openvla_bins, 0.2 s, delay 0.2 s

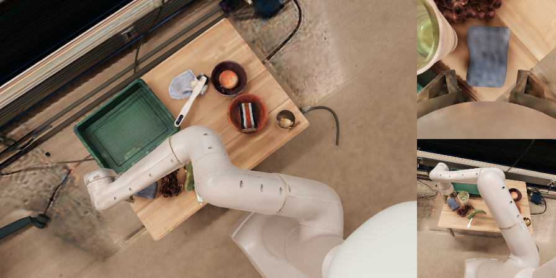R -287 186 1271, 20 15 97, -15 98 -12, 110. Camera 1348, 1 -12 -99

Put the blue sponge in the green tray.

131 130 140 128 128 128 175
